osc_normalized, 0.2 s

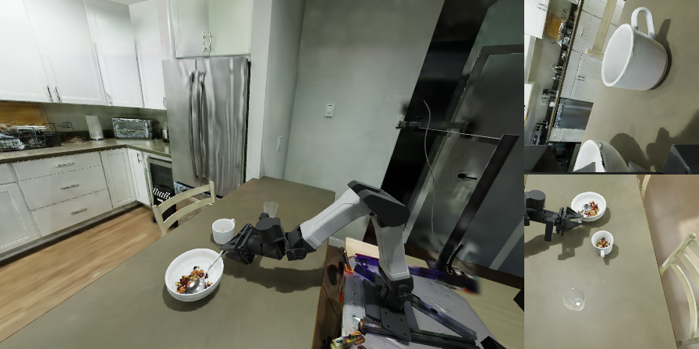R 529 178 74, 94 -10 -33, -34 -32 -88, 36. Camera 250 560 532, 38 -86 -34, -90 -43 8

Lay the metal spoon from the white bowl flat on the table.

[-0.003, 0.001, 0.007, 0.003, -0.004, -0.003, 0.21]
